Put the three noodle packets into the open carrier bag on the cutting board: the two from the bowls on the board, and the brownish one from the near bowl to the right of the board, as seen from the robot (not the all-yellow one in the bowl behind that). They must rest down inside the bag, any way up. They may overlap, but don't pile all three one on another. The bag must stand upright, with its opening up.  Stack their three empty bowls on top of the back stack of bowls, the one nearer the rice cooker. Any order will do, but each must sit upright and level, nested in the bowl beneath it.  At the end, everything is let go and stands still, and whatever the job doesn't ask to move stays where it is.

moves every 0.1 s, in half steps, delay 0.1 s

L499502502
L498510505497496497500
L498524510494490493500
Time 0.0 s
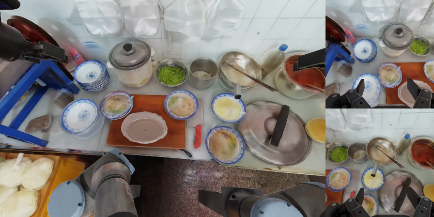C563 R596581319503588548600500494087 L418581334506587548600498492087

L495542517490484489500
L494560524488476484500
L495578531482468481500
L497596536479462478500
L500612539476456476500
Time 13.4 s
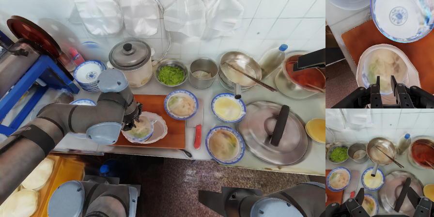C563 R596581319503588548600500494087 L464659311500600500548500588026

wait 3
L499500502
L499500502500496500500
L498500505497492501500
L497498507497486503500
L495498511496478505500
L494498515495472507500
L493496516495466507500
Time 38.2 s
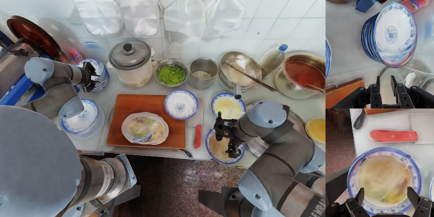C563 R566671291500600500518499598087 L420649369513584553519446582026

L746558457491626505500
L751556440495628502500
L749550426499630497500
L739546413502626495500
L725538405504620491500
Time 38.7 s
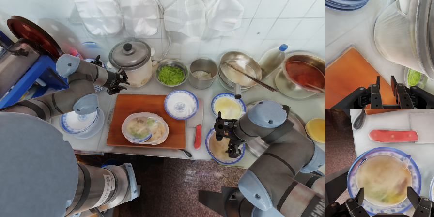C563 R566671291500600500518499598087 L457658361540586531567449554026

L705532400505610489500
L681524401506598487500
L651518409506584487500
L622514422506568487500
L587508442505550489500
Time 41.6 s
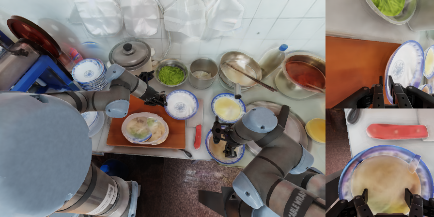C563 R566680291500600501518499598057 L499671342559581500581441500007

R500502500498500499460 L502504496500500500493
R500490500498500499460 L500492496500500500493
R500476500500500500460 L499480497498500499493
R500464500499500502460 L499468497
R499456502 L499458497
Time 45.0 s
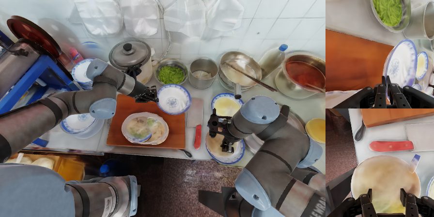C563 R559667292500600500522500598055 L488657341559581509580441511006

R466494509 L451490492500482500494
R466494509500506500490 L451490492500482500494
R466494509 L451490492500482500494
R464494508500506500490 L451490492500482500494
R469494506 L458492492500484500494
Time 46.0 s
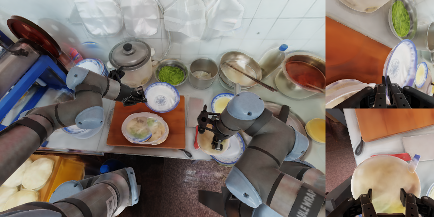C563 R550665294500600500527500596055 L475653339556581519577441524006

R464494508 L453490492498482499494
R464494508500506500490 L453490492500482500494
R469496506 L462492492500484500494
R469496506 L462492492500484500494
R469496506500504500490 L460492491500484500494
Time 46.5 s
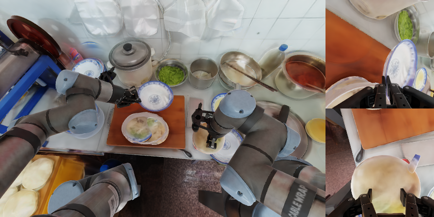C563 R545664295500600500530500595055 L468652338554580524574441531006

R466494507500506500490 L458492492500482500494
R464494508500506500490 L456492491500482500494
R464494508500506500490 L453490492500480500494
R461494509500506500490 L453490492500480500494
R462494507 L453490492499480497494
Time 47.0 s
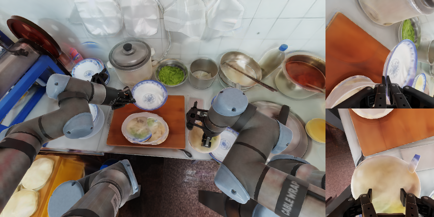C563 R540663296500600500533500594054 L462650337552580529571441537006

R462494507500506500490 L453490492499480497494
R462494507500506500490 L453490492499480497494
R461494509500506500490 L453490492500480500494
R461494509500506500490 L453490492500480500494
R461494509500506500490 L453490492500480500494
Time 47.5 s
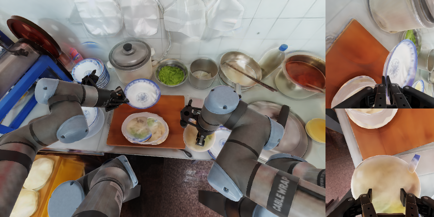C563 R535662298500600500536500593054 L454648336549580535566440545006

R461494509500506500490 L453490492500480500494
R462494507500506500490 L455492493500482500494
R462494507502506501490 L455490493500482500494
R462494507502506501490 L455490493498482499494
R462494507500506500490 L454490495498480499494
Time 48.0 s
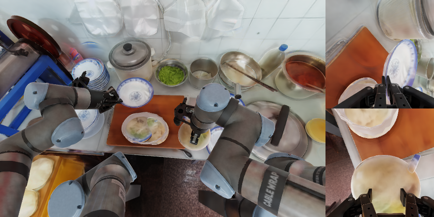C563 R529662299500600500539500592054 L447646335545580540561440551006

R461494509500506500490 L454490495499480497494
R459494508500506500490 L452490494501478498494
R459494508500506500490 L452490494501478498494
R464494506 L459492495500482500494
R464494508500506500490 L459490495500482500494
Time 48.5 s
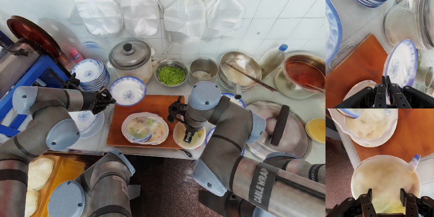C563 R523661300500600500542500591054 L440644335541580545555440557006

R462494507500506500490 L459490495500482500494
R461496509500506500490 L456490496500480500494
R459496508500506500490 L454490495500480500494
R459496508500506500490 L451490496498478499494
R457496507500506500490 L451490496499478497494
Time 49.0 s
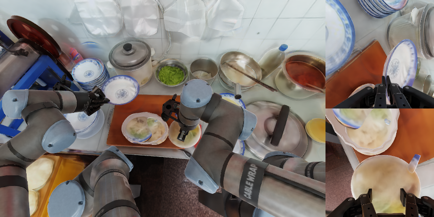C563 R518660302500600500545500589054 L433642334536580549550439562006

R464496506 L460492496499482497494
R464498506500506500490 L461492500500482500494
R462498507500506500490 L459490504500482500494
R459498508500508500490 L457490507500480500494
R457498509500508500490 L454488510500478500494
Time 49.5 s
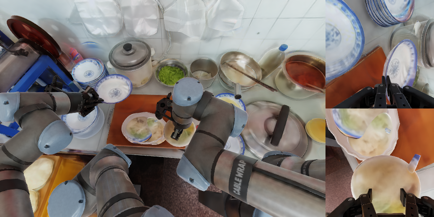C563 R513659303500600500548500588054 L427641334532579552543439567006

R457498509500508500490 L452488510500478500494
R457498509500506500490 L452488510500478500494
R457498509500506500490 L452490514500478500494
R455498509500506500490 L454490521500476500494
R455500509500506500490 L456492526500476500494
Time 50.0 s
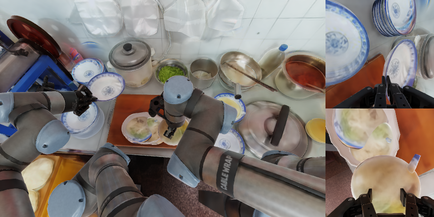C563 R507659304500600500551500586054 L421640336526579555536439571006

R455500509500508500490 L457494529500476500494
R455500509500508500490 L458494530500476500494
R455500509500508500490 L460494531500478500494
R457500509500506500490 L464496532502478501494
R457500507500506500490 L469496536502480501494
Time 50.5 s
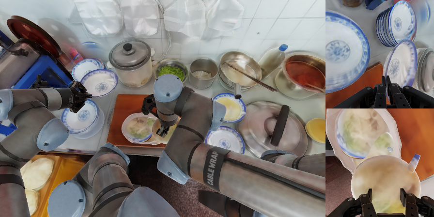C563 R500659306501600500555500584054 L414639340519579558526439575006

R457500507 L472498540502480501494
R457500507500506500490 L473498543501480498494
R457502507500506500490 L474498543501478498494
R457502507500508500490 L474498545501478498494
R464502506500506500490 L479498539500482500494
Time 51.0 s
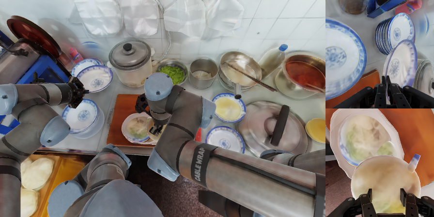C563 R494659307500600500557500582054 L410638345513579560518438577006

R464502506 L479500539500482500494
R464500506500506500490 L480500539500482500494
R462500507 L480500541500482500494
R462500507500506500490 L479500543500480500494
R462500507500506500490 L478500545500480500494
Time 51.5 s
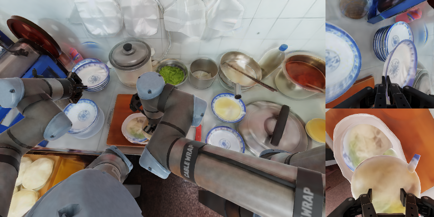C563 R489659308500600500560500580054 L407638351507579561510438578006

R462502507500506500490 L479500548500480500494
R464502506 L481500544500482500494
R464504506500506500490 L481500544502482501494
R464506506 L481500544502482501494
R464508506500506500490 L481500544502482501494
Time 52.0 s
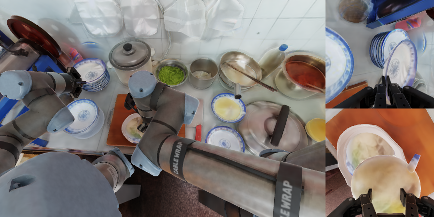C563 R483659309500600500562500578054 L403638358501579562502438579006

R464510506500506500490 L480500546500480500494
R463510505500506500490 L480502546500480500494
R463510505500506500490 L479502548500480500494
R463510505500506500490 L480502546500480500494
R470516504500506500490 L484512541500482500494
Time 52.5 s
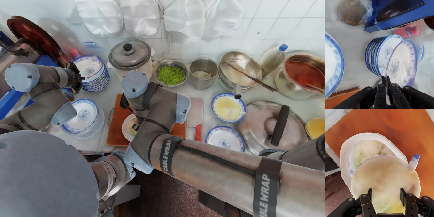C563 R478660310500600500565500576054 L400638365494579562493438578006

R476522505500506500490 L488522536500482500494
R481528503500506500490 L493530532500482500494
R484532502500506500490 L494536528502480501494
R487536501500506500490 L497540527502480501494
R488538501500506500490 L498542525502480501494
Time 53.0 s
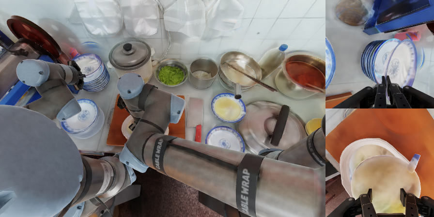C563 R475664311500600500567500574054 L399642370488578561486438577006

R489538500500506500490 L498542523500482500494
R494532499 L499536517500486500494
R494526499 L500530511500490500494
R496518498500502500519 L499518508500494500520
R498512499500500500519 L500510504500496500520
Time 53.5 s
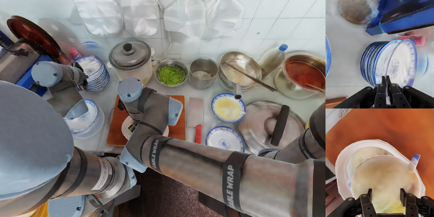C563 R474668311500600500569500572054 L398647373484578560480438576006

R499508497500500500519 L501506503500498500520
R499506497500500500519 L502504501500500500520
R501496498500500500527 L502492496500500500513
R501486498500500500515 L504480491
R501478498500500500515 L504470486
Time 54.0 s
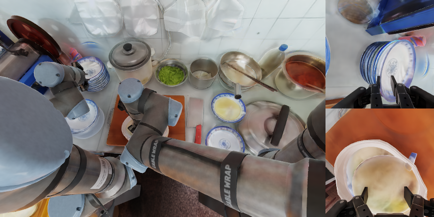C563 R474669311500600500569500572073 L398648373483578560479438575025

R501470498500500500515 L505460483
R498466499 L504456482
R498464499 L504454480
R498464499 L504454480
R498462499 L504452480
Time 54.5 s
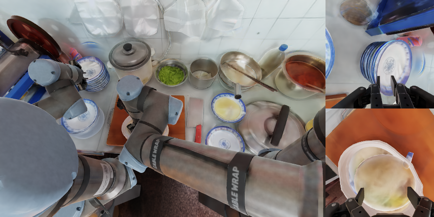C563 R474664311500600500569500572087 L399642370483578560479438576025

R498470499 L502464486
R498478499 L502474490
R498486499 L501484494
R498492499 L500492496
R500496500 L499496497
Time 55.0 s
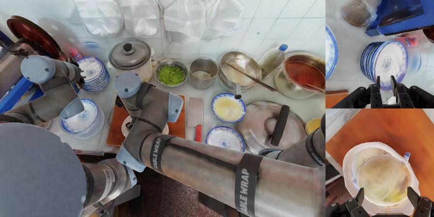C563 R474661311500600500569500572087 L400638369483578560479438576025

hold
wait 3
R511492516500504500500
R542464558500516500500
R593420615500532500500
R658372672500550500500
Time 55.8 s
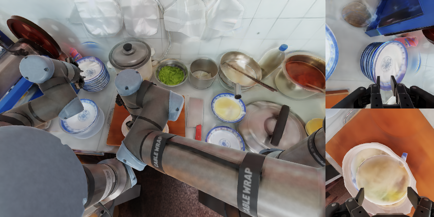C563 R476658315500600500572500570087 L400637368484578560479438576025

R642386650500544500500
R693358668500554500500
R652392621500542500500
R699368629500550500500
R654400592500538500500
